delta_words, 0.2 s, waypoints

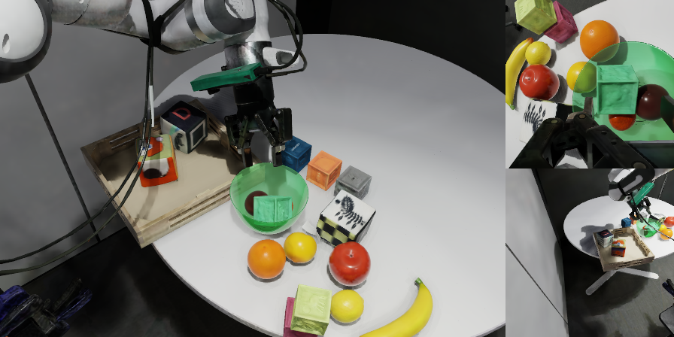R 19 612 593, 13 76 -63, -77 48 42, 67. Camera 746, 0 73 69, 100 0 0

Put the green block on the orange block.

R left 1 down 16 near 19 tipaway 1 open 1
